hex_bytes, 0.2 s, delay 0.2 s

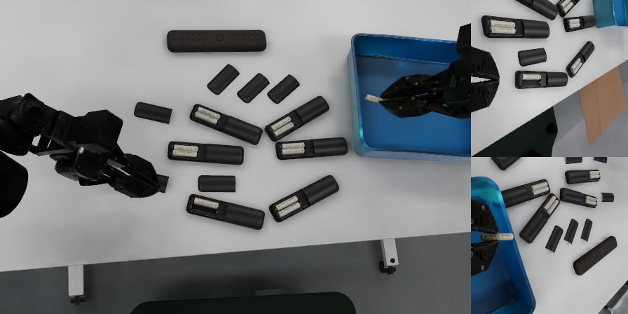R 387 770 385, -59 78 19, 31 0 95, 9. L -21 818 220, 71 68 -16, -22 0 -98, 0. Camera 872, 14 94 32, 99 -14 0

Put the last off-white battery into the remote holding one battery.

9355E39628197A87FFF79800800800800800800FFF
